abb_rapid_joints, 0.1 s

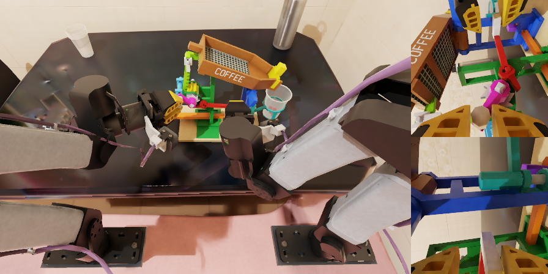R joints 53 93 19 58 54 104, 299 -70 116, 98 -2 -18, -18 0 -98, 31. L joints -10 76 17 45 50 106, 282 72 159, 49 -86 -15, 0 18 -98, 13. Camera -81 11 547, 57 -1 -82, -1 -100 0
T_ROB_R: MoveAbsJ [53.3,93.2,18.5,57.6,53.5,103.7], vmax, fine, tool0;
T_ROB_R: g_MoveTo 30.7;
T_ROB_L: MoveAbsJ [-10.0,75.7,16.8,45.0,49.6,105.7], vmax, fine, tool0;
T_ROB_L: g_MoveTo 12.7;

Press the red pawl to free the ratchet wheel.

T_ROB_R: MoveAbsJ [53.4,93.2,19.1,57.4,53.7,103.6], vmax, fine, tool0;
T_ROB_R: g_MoveTo 29.8;
T_ROB_L: g_MoveTo 0.0;
